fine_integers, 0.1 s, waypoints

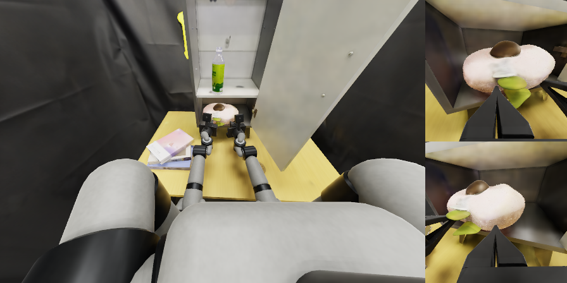R 652 -45 174, 96 27 -2, 27 -96 0, 0. L 659 65 178, 96 -28 -1, -28 -96 0, 0. Base. Camera 63 61 597, 71 1 -70, 0 -100 -1
65167,-4476,17415,-20955,-2811,-20607,0,65906,6527,17751,20763,-2995,20570,0,0,0,0

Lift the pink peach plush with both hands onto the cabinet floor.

70169,-5465,17415,-20955,-2811,-20607,0,70908,5537,17751,20763,-2995,20570,0,32,0,1
